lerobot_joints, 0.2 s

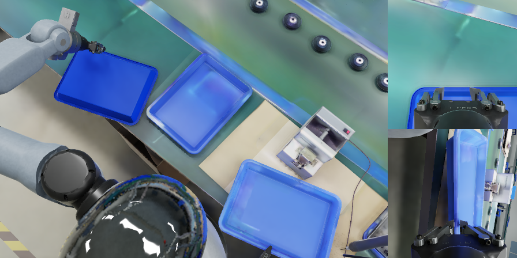R joints -151 69 31 139 -83 -18 15, 177 -244 87, 88 -2 -47, 47 14 87, 9. L joints 154 -19 -103 -99 -100 39 -13, 346 643 68, 44 16 -88, 34 -94 0, 49. Camera 80 -36 1093, 23 19 -95, 64 -77 0
{"right_j1.pos": -150.7, "right_j2.pos": 69.2, "right_j3.pos": 30.6, "right_j4.pos": 138.9, "right_j5.pos": -83.4, "right_j6.pos": -17.5, "right_j7.pos": 15.3, "right_grip.pos": 9, "left_j1.pos": 154.3, "left_j2.pos": -18.7, "left_j3.pos": -103.1, "left_j4.pos": -99.2, "left_j5.pos": -100.3, "left_j6.pos": 38.5, "left_j7.pos": -12.7, "left_grip.pos": 48}

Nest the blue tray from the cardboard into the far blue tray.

{"right_j1.pos": -150.8, "right_j2.pos": 69.0, "right_j3.pos": 30.5, "right_j4.pos": 138.9, "right_j5.pos": -83.4, "right_j6.pos": -17.6, "right_j7.pos": 15.6, "right_grip.pos": 0, "left_j1.pos": 154.3, "left_j2.pos": -18.7, "left_j3.pos": -103.1, "left_j4.pos": -99.2, "left_j5.pos": -100.3, "left_j6.pos": 38.5, "left_j7.pos": -12.7, "left_grip.pos": 48}
